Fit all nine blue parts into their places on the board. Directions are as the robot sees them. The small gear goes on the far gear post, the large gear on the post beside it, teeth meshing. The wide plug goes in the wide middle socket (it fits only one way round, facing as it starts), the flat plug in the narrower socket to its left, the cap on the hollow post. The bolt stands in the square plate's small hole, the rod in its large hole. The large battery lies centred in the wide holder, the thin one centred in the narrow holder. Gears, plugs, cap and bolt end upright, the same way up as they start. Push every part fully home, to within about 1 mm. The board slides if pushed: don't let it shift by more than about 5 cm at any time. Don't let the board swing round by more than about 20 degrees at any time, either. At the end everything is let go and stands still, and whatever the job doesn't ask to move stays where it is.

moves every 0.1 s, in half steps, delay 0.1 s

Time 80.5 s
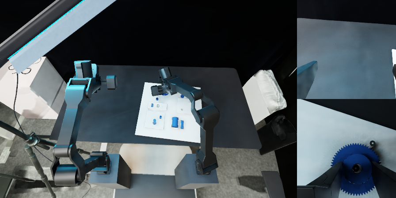C557 R521708401490587549598501519029 L439646375498562578600501501085

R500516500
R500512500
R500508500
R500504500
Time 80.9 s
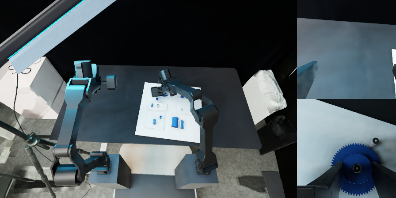C557 R521710401490587548598501519029 L439646375498562578600501501085

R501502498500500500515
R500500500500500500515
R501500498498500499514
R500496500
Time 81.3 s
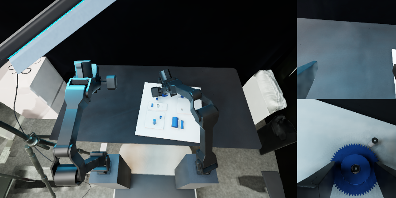C557 R521711401490587549598501519043 L439646375498562578600501501085

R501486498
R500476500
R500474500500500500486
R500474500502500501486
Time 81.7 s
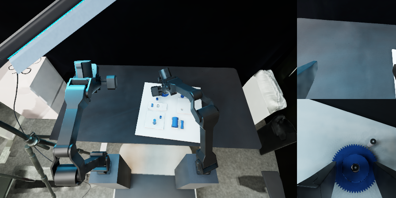C557 R521708401490587548598500519037 L439646375498562578600501501085

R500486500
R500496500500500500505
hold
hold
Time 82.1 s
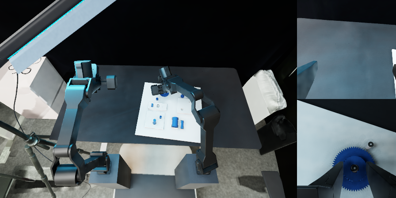C557 R521705401490587548598501519026 L439646375498562578600501501085

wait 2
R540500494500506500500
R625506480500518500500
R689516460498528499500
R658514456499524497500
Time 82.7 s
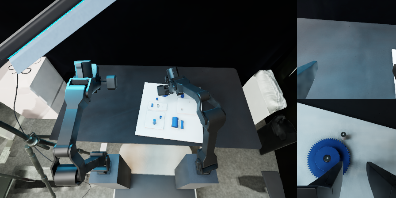C557 R537706398494587549599501511027 L439646375498562578600501501085

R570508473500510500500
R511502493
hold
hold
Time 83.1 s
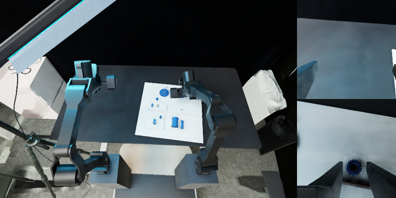C557 R551707394497587549600501504027 L439646375498562578600501501085

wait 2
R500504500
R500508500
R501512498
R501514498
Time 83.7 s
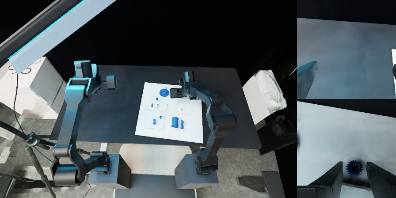C557 R551708394497587549600501504027 L439646375498562578600501501085

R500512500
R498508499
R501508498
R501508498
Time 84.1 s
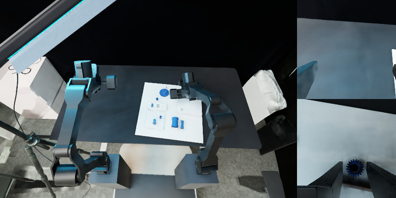C557 R551709394497587549600501504027 L439646375498562578600501501085

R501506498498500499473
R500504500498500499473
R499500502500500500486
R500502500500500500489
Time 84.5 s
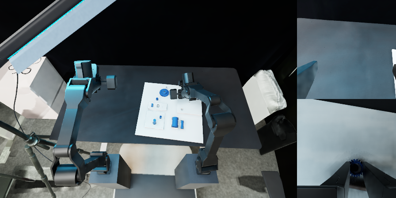C557 R551710394497587549600501504012 L439646375498562578600501501085

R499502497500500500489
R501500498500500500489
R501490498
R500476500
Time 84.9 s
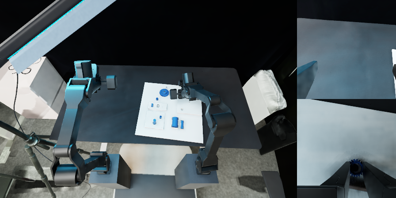C557 R551710394497587549600501504012 L439646375498562578600501501085

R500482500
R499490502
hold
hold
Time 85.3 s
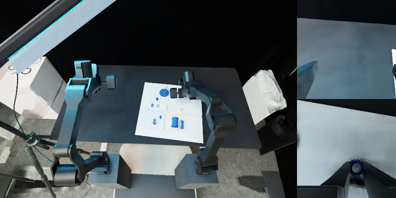C557 R551708394497587549600501504012 L439646375498562578600501501085

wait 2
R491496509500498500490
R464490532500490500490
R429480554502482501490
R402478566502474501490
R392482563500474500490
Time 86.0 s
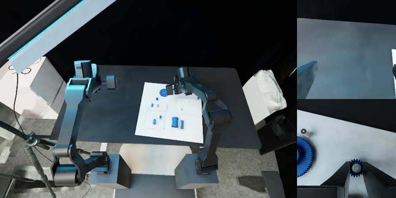C557 R542705401493587549599501512012 L439646375498562578600501501085

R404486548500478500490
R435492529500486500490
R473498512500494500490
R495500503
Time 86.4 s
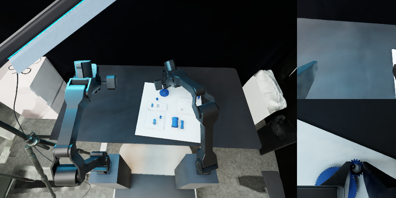C557 R525703410487587548597501525012 L439646375498562578600501501085

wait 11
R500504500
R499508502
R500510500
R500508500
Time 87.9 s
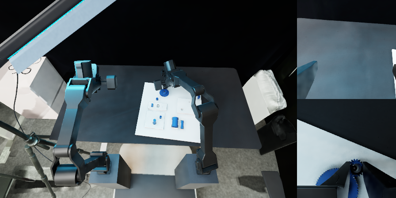C557 R525704410487587548597501525012 L439646375498562578600501501085

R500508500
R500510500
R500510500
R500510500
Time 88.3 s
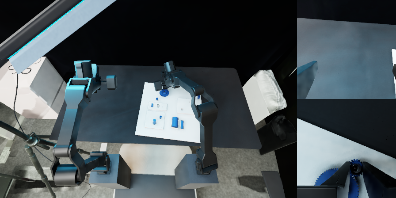C557 R525706410487587548597501525012 L439646375498562578600501501085

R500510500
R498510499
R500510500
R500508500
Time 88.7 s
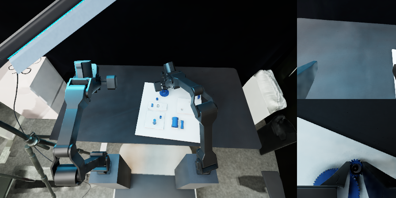C557 R525708410487587547597501525012 L439646375498562578600501501085

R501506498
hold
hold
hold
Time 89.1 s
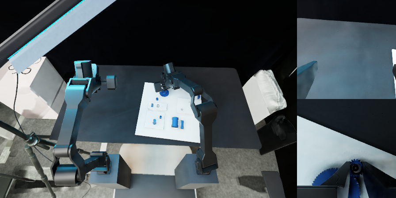C557 R525709410487587547597501525012 L439646375498562578600501501085

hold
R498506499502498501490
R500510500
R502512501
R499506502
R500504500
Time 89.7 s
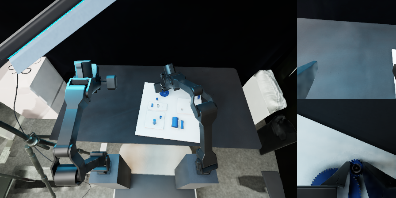C557 R525710410486586548597501526012 L439646375498562578600501501085

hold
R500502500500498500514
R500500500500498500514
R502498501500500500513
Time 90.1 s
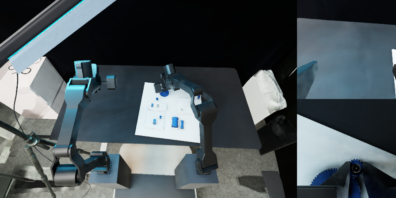C557 R525710410486586548596501526020 L439646375498562578600501501085

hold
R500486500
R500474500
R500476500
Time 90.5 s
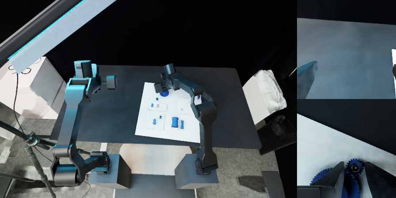C557 R525709410486587548596501527024 L439646375498562578600501501085

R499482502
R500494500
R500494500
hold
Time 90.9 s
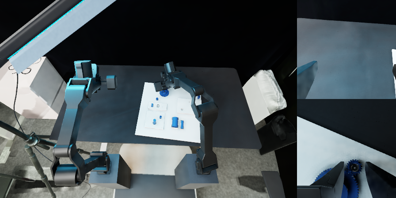C557 R525707410486587548596501527024 L439646375498562578600501501085

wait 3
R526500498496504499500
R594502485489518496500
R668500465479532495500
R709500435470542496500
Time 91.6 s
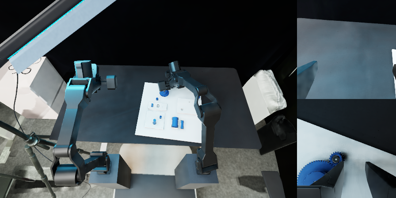C557 R537706408491589544598501519024 L439646375498562578600501501085

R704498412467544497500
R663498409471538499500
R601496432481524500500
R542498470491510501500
